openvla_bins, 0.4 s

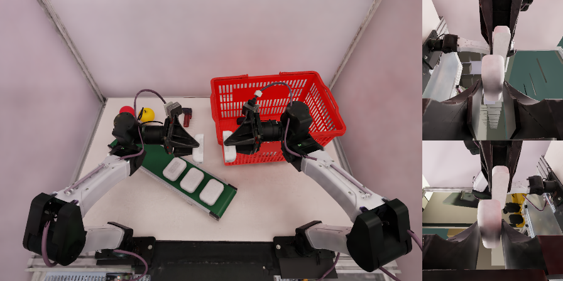R 47 10 626, -100 4 0, 2 53 84, 28. L -44 10 646, 100 -2 -3, -3 -57 -82, 27. Camera 872, -2 -56 -83

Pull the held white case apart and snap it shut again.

120 128 128 128 127 127 0 136 128 128 128 128 128 0
